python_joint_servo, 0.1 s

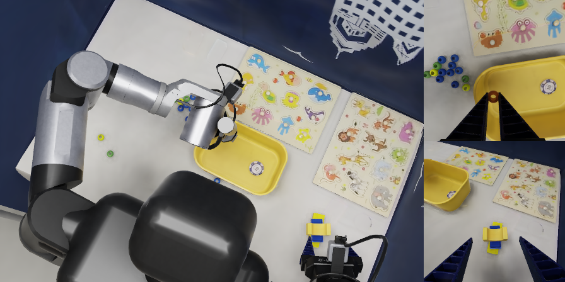R joints 58 -55 -6 -140 -48 15 -101, 215 -293 134, 72 29 -63, 37 -93 1, 76. L joints -84 44 -88 -104 63 67 11, 382 65 98, 27 -5 -96, -17 -98 0, 18. Camera 36 -67 1397, 23 10 -97, 40 -92 0
right.servo_j([1.014, -0.953, -0.113, -2.451, -0.846, 0.257, -1.764])
right.gripper.move(0.076)
left.servo_j([-1.461, 0.770, -1.539, -1.821, 1.095, 1.167, 0.194])
left.gripper.move(0.018)

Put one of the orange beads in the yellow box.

right.servo_j([1.047, -0.965, -0.150, -2.480, -0.861, 0.263, -1.751])
left.servo_j([-1.397, 0.674, -1.522, -1.739, 1.026, 1.178, 0.183])
left.gripper.move(0.002)
